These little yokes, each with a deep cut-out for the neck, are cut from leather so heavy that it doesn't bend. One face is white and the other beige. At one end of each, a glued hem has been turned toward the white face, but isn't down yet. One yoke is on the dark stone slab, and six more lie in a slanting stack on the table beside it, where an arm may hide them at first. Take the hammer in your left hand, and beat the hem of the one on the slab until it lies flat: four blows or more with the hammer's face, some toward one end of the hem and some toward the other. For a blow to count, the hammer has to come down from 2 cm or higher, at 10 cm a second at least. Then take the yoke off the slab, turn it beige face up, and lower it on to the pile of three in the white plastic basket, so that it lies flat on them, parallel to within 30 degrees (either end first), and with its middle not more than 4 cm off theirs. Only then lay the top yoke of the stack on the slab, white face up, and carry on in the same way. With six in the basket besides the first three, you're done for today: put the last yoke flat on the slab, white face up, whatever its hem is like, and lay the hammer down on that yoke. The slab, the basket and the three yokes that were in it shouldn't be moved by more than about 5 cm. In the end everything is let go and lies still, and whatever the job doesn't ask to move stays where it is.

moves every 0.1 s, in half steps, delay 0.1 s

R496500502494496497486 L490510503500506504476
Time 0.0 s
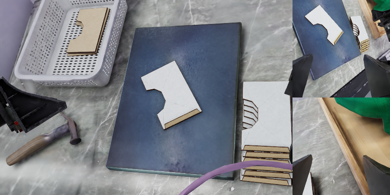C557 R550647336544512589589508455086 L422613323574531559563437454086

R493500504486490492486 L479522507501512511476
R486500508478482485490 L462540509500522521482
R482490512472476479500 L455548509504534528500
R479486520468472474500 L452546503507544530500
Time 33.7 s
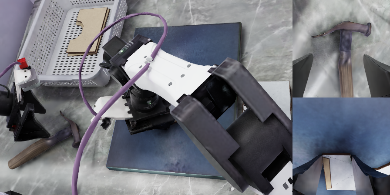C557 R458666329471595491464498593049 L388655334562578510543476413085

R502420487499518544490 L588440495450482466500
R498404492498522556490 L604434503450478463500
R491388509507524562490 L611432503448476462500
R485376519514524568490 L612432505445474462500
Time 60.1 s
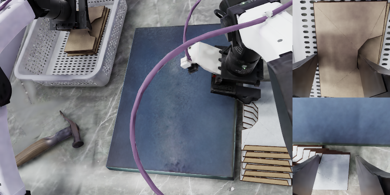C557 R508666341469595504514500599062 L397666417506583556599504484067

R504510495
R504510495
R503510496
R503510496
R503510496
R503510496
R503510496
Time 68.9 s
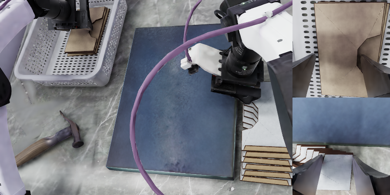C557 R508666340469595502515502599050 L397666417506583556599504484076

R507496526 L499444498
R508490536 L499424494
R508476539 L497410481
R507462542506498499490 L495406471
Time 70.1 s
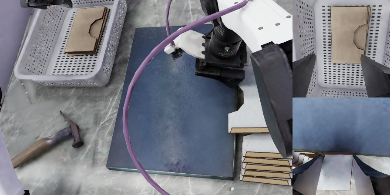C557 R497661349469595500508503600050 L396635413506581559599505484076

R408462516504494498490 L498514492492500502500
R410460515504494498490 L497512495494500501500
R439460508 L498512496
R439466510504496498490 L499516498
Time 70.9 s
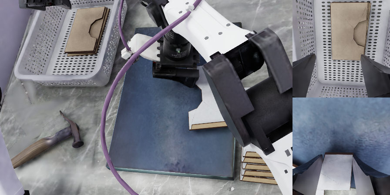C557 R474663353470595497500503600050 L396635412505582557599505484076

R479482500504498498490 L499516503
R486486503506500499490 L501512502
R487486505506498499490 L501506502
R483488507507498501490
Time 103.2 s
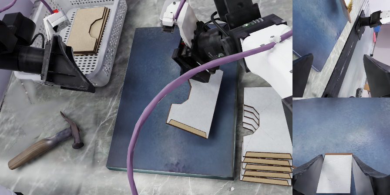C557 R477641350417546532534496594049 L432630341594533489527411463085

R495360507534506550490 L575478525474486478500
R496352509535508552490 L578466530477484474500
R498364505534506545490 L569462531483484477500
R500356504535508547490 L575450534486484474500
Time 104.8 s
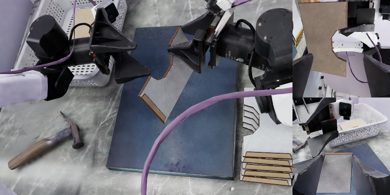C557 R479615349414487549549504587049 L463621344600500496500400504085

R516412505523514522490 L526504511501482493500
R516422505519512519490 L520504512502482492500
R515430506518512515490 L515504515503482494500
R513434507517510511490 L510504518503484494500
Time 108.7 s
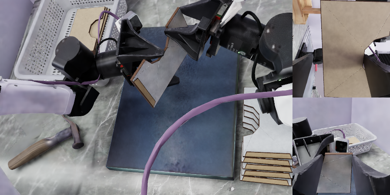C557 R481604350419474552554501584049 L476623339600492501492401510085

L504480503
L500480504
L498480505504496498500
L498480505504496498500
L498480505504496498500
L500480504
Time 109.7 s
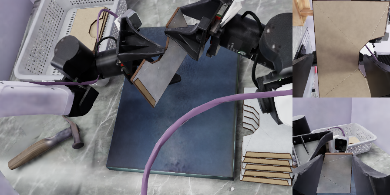C557 R481604350419474552554501584049 L477621339600491503491401509085

hold
hold
L501498502502500499460
L501498502502500499460
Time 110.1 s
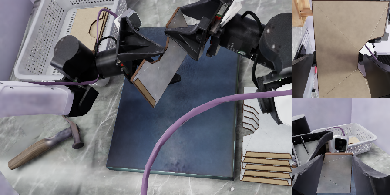C557 R481604350419474552554501584049 L477621339600491503491401509075

L501498502502500499460
L501498502500500500460
L501498502499500498460
L501498502499500498460
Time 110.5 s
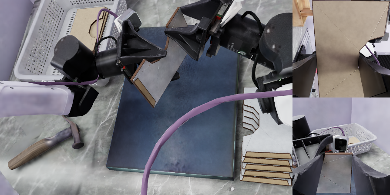C557 R481604350419474552554501584049 L477621339600491503491401509067

hold
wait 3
R499500498500502500514
R499500498500500500514
R499500498500502500513
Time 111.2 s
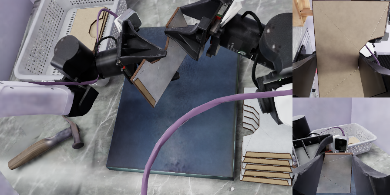C557 R481604350419474552554501584061 L477621339600491503491401509067

hold
L500506500
L500506500
L499506498
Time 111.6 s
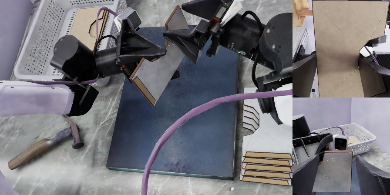C557 R481604350419474553554501584062 L477620339599490503490401509067

R513500491498500496500 L499504498
R526500481
R538510473494496485500 L482506510503500505490
R545522469490492473500 L469508522503498510490
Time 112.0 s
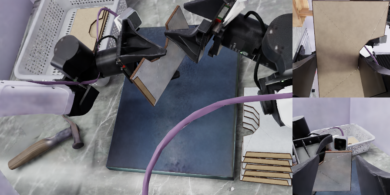C557 R484603349420474554556500583062 L477620339599490503490401509067

R535546472484486463500 L449512539509496520490
R523566476479482457500 L431514553510496531490
R508572482479482461500 L436502546512498530490
R507572487476482461500 L436494542515500533490
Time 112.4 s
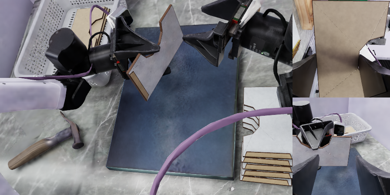C557 R490608346416490553554496584062 L469624348600501509500400506067

R511564487481482460500 L436502537516502537490
R511550487484484463500 L439512531511504537490
R514550483484482463500 L431518533509502538490
R514556479483482461500 L424522532509502541490
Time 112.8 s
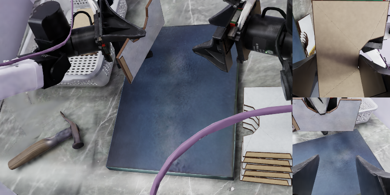C557 R492616346414509551550494586062 L462624358598515513516401497067

R514552479484482466500 L432518521507504537490
R515558478483482464500 L429514525508502539490
R515566478478482464500 L426524527507500542490
R515564482480484468500 L431528524502500538490
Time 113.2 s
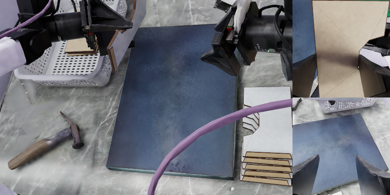C557 R494621344415527545544490589062 L453623366594531518533406489067

R517568481477486467500 L426538531500498541490
R518568479478486464500 L423544530498498542490
R515556482480486468500 L429538525498498538490
R515556482482486467500 L426532527500498538490
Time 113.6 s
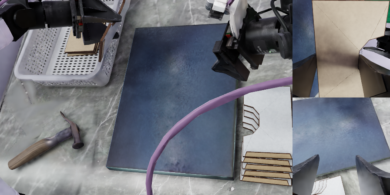C557 R498630344420546540539490591062 L444626375585546524550415485067

R515558481479484466500 L422528529501498540490
R509552479481484469500 L430524527501500536490
R507554480480484468500 L427524529500498538490
R511554478479484466500 L424526528500498538490
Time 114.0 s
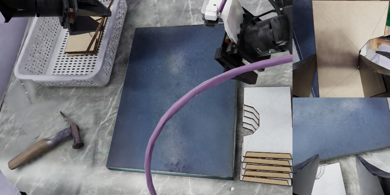C557 R501637342428561532534490594062 L435628384575559530565427482067

R508546482481486469500 L429524525499498535490
R511548483481486469500 L425524529501496536490
R513552482480486468500 L420524530500496538490
R509546484482488471500 L429520525500496534490
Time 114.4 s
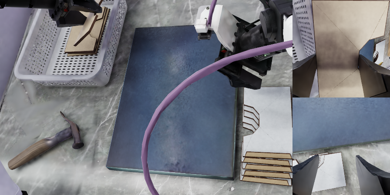C557 R504645341439575525528492596062 L425630392562570536578441481067

R510548485480488468500 L426520531501496536490
R511548483480488468500 L423522530502496538490
R511542487481488469500 L428518528501496536490
R508546486481488469500 L423520530502494538490
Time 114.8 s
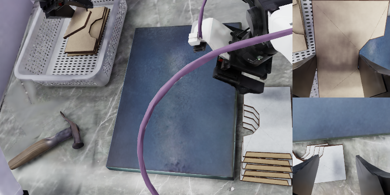C557 R507652340452586517523494597062 L416632402548576544588457480067

R506548485481488469500 L419520531500494538490
R502544487481488474500 L425518529501496536490
R500544488483490477500 L426522527500494534490
R500542491485492485500 L432526517498496533490
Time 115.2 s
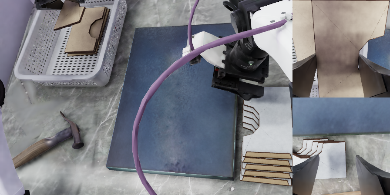C557 R508658339465593510518497598062 L408634410533580550595473481067

R497538490487494489500 L438522511498496530490
R493534492489494492500 L446518509498496526490
R491524491491494496500 L458514498494498519490
R489516492493496499500 L466514496496498514490
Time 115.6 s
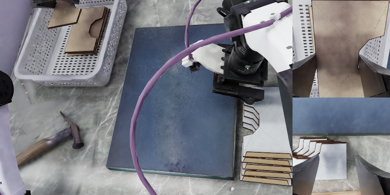C557 R510663339471596506517498599062 L402636415521582553598486483067

R489512492495496503500 L470518491495500512490
R487510493493496504500 L474524487494500510490
R486510492493496504500 L476512493499500510490
R487510489491496505500 L479496500505500509490
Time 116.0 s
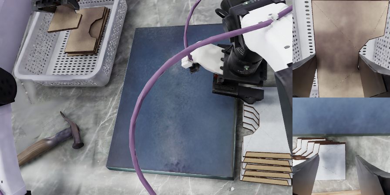C557 R510663339472596507517498599062 L399644414515585550598491484067

R487510489491496505500 L480484502509500509490
R490506490493498504500 L482482501508500507490
R491500491496498505500 L485472497507500505490
R491496496 L488456500511500503490
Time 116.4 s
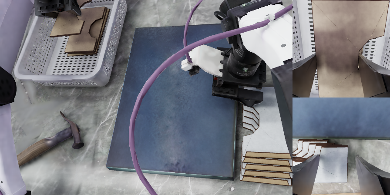C557 R509665338472596504516501599062 L397648415511586550599495485067

R495494498 L491454496510502501490
R496496500 L493456492507502501490
R498496501 L493456490506502499490
R499496503 L494454489506502499490
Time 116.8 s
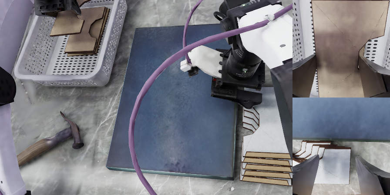C557 R508665337470596503515502599062 L397648416511585551599496485067

R500496504 L494458489
R500496504 L495470491
R500496504 L496490493
L497510495
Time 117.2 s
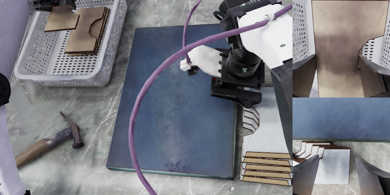C557 R508664338470595503515502599062 L397639415511582555599497484067

L498520496493500499490
L498516501
L500514500
L501514502
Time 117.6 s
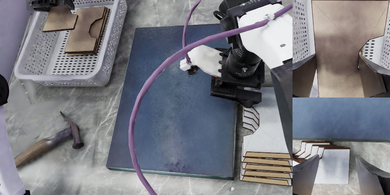C557 R508664338470595503515501599062 L396639415511583555599497485067

L503520501
L503520501
L504516498
L502506499
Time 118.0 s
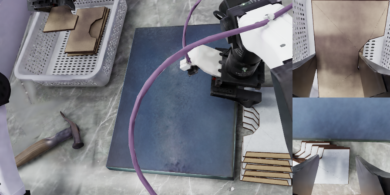C557 R508664338470595503515501599062 L396642415511584553599497485067

hold
L501494502
hold
hold
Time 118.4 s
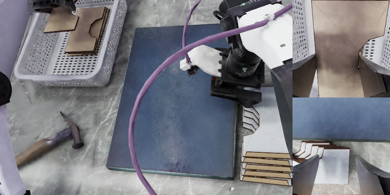C557 R508664338470595503515501599062 L396642415511584553599496485067

hold
R500504500500498500500 L501520502
R500508500 L503542505
R500512500 L502570508
R500516500 L504574511
R500518500 L504556520511500499490
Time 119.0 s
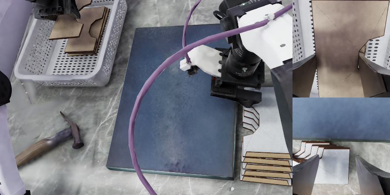C557 R508664338470595503515501599062 L396654413511587547599496485067

R499520498 L504534528515500499490
R500522496 L505520529517500498490
R501524493 L505512527515500499490
R501526490 L504514520513500500490
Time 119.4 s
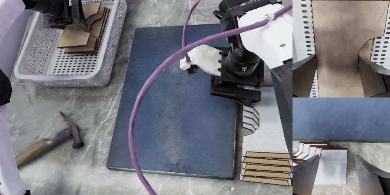C557 R508664339470595505515499599062 L397661415511586550599496485067

R502526487 L503512514509500500490
R502528487495498498500 L503514510506500499490
R503530485495498498500 L503510510506500499490
R503530485495498498500 L502516508
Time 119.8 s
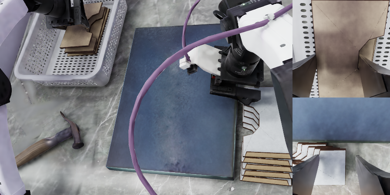C557 R508664340470595506515499599062 L397662417512585552599496484067

R504532482493498499500 L503524505
R504532482493498499500 L502526504
R502530483493498499500 L502520504
R502530483493498499500 L502518504
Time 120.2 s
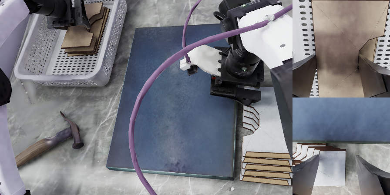C557 R508665339470595506514499599062 L397664417512584553599496484067

R503528485493498499500 L501516502
R502528483493498499500 L503516501
R502528483493498499500 L502516499
R503526485493500499500 L502516499
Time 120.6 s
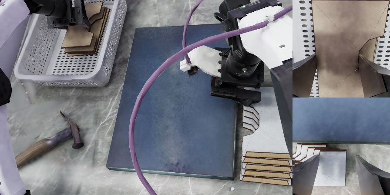C557 R508666338470595505514499599062 L397664418512584553599496484067

R501518490 L502516499
R499508498 L500510500
R499506498 L501504502
R499506498
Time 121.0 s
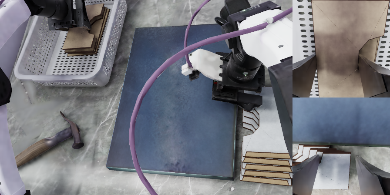C557 R508667337470595503514501599062 L397665417512584553599496484067

R499506498
R499506498
R499506498
R499506498
R499506498
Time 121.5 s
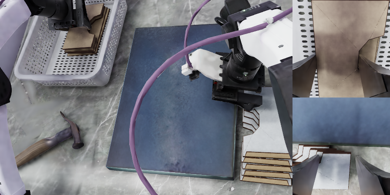C557 R508667337470595503514501599062 L397665417512584553599496484067

R499506498
R499506498
R499506498
R500506496500500500460 L501502497500500500514
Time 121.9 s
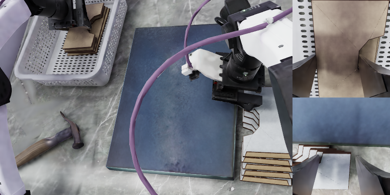C557 R508667337470595503514501599062 L397665418512584554599496484067

R499504494500500500460 L501502497500500500509
R499504503504500498460 L501502497500500500509
R500504504504500498460 L495504496
R501502511504500498460 L493488490
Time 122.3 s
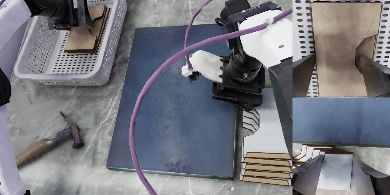C557 R508668336470595501514503599051 L398665418513583554599495484076

R502500517 L492470486
R504496525 L493442479496502502500
R507492535 L491414471
R507490537 L490402469496504502500
